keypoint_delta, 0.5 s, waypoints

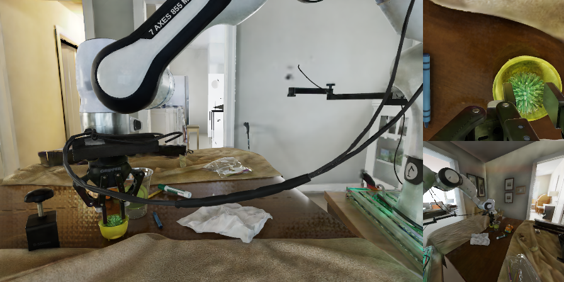R -208 235 459, 1 100 0, -86 1 -51, 31. Camera 282, 0 17 99, 100 0 0

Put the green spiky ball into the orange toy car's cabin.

R500510500503500502495500497
